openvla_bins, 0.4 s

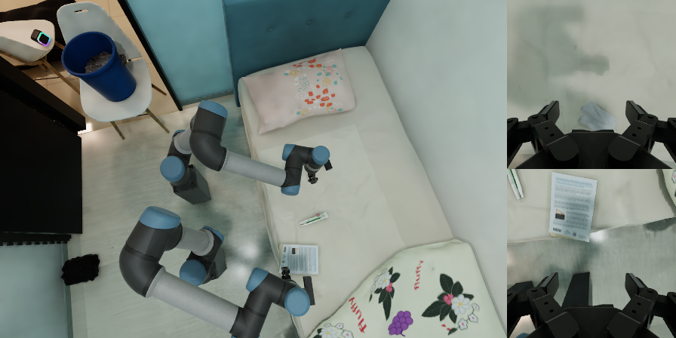R 130 472 1008, 0 27 96, 9 96 -27, 85. L 283 18 1312, 0 27 96, 29 92 -26, 85. Camera 1401, 0 -27 -96

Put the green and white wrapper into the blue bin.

128 128 128 128 128 128 255 143 221 138 128 128 128 255
